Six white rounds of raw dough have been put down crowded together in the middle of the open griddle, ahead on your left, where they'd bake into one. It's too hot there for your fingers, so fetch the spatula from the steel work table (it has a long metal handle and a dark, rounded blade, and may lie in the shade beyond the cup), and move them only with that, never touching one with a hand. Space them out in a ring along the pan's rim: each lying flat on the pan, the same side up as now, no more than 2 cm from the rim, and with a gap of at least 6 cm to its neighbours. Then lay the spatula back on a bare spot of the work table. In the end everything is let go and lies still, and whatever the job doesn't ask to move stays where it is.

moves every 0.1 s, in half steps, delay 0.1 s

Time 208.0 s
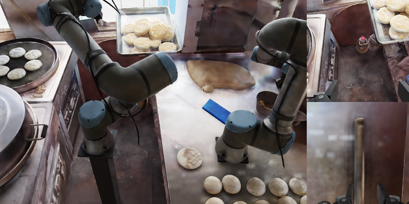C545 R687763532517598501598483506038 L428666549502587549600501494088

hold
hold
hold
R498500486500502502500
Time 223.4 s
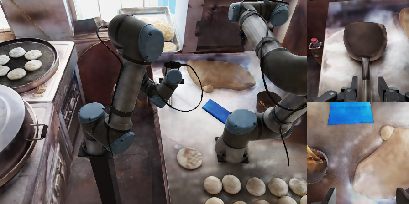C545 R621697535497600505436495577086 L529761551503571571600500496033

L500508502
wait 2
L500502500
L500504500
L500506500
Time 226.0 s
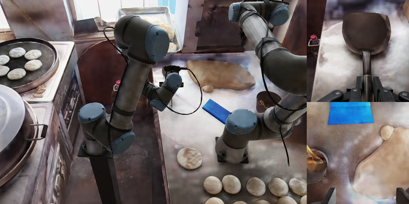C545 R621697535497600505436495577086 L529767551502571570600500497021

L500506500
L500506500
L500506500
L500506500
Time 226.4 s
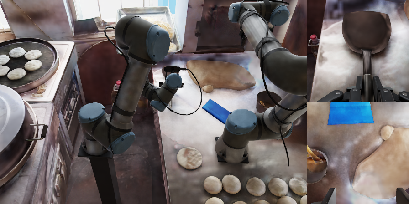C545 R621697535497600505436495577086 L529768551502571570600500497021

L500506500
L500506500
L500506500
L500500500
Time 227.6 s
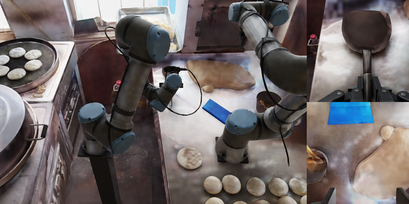C545 R621697535497600505436495577086 L529768551502571570600500497018

L500502500500500500482
hold
hold
hold
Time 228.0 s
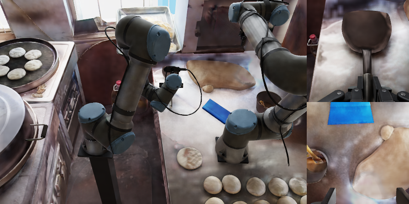C545 R621697535497600505436495577086 L529768551503571570600500497018

hold
L498488500
L498476500
L490440498
L484414497
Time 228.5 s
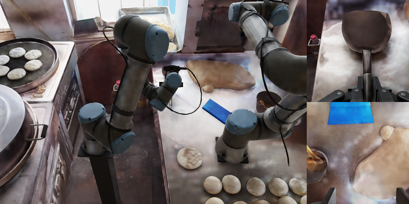C545 R621697535497600505436495577086 L528766551502571570600500497018

L458384499496486499490
L435374500492476499490
L404374505486458498490
L387384508484450497490
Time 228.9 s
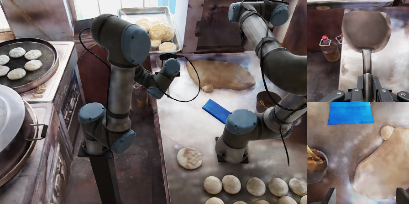C545 R621697535497600505436495577086 L520746550495574567600500507018

L370402513481436495490
L362412514479432491490
L355428519478428486490
L355434519478426484490
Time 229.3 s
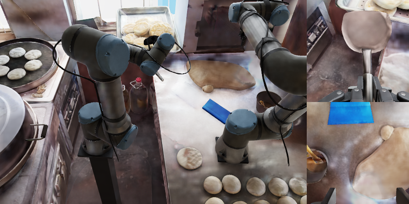C545 R621697535497600505436495577086 L496729552475583551590500544018

L352446523481426483490
L352450523481426481490
L356462525485428477490
L360464524488428476490
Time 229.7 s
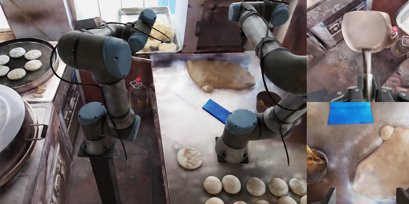C545 R621697535497600505436495577086 L469720556467591524560500580018

L364472525492432476490
L366472527494434477490
L368478529496436477490
L370480529498436477490
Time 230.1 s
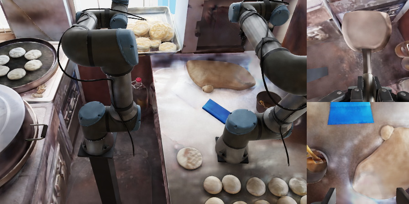C545 R621697535497600505436495577086 L444715560474597506520500598018

L368484529500436476490
L367486531502436476490
L365488533506436477490
L365488535507436479490
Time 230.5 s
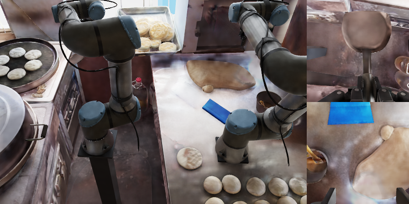C545 R621697535497600505436495577086 L420713565489599498480500598018

L360490536509434479490
L356492539511434480490
L352496541515434480490
L347496542517434481490
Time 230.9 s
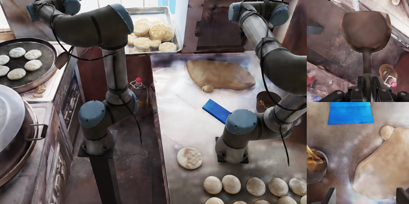C545 R621697535497600505436495577086 L394711572503600502442500581018

L345498546519434483490
L344498548519436485490
L344502548520438489490
L344504548520440491490
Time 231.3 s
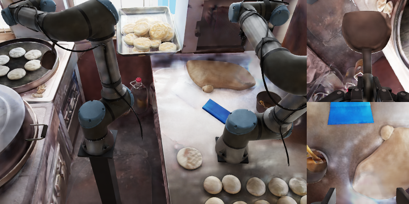C545 R621697535497600505436495577086 L366711580510598516414500551018

L346506550521442493490
L346508550521442495490
L346510552521446497490
L344512550518448499490
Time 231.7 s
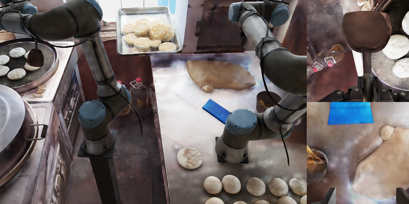C545 R621697535497600505436495577086 L338713589505595532401500516018

L346514552518452499490
L346516552516454501490
L349520555514462502490
L349520555512466502490
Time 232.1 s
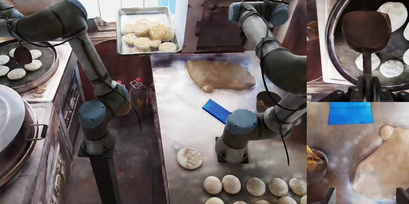C545 R621697535497600505436495577086 L310716598494591542401500486018

L373522546510476502490
L392520539506484501490
L431516527504494503490
L450510520
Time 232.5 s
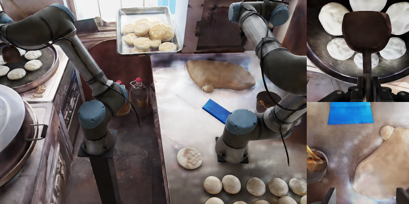C545 R621697535497600505436495577086 L288720606487588545404501472018

L478506509
L489500504
hold
hold
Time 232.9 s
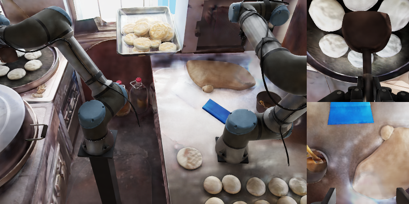C545 R621697535497600505436495577086 L284721608487588545404500471018

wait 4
L499506508
L497514516502500500490
L496532540506500501490
L496546560510500502490
L495546566510500504490
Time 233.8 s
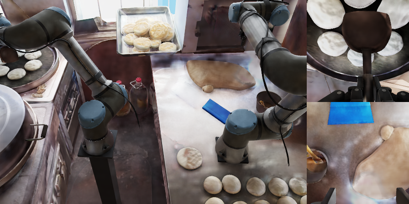C545 R621697535497600505436495577086 L283724612486587547404500471018

L496538560508500503490
L498540540
L498546524504500501490
L501546508
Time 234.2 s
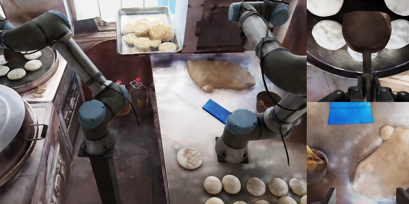C545 R621697535497600505436495577086 L282731621484584551404500471018

L501542504
L505528493
L507518483
L515506460
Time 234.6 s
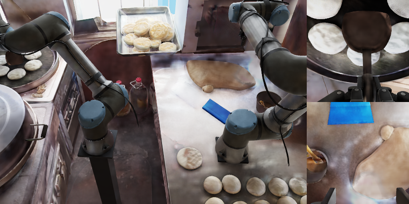C545 R621697535497600505436495577086 L283738621484584552404500471018

L515498446
L521498433
L519498432
L521498431
